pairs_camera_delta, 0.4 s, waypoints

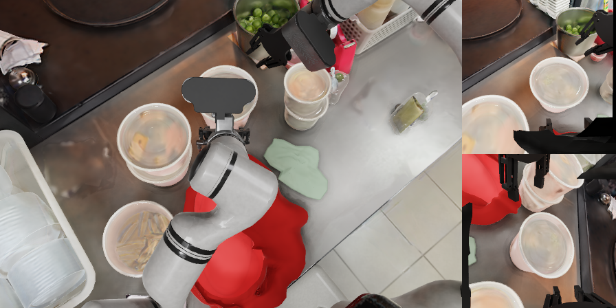R 56 -209 765, -56 18 81, -63 -73 -27, 28. L -13 -43 700, -3 -22 98, 100 3 3, 58. Camera 792, 0 -35 -94

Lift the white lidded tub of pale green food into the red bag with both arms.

R: position x=-6 y=-5 z=+5 rotation rx=-2.3 ry=-2.5 rz=-1.6 grip=+1 | L: position x=-2 y=-2 z=+11 rotation rx=-0.1 ry=-0.4 rz=-0.4 grip=-1
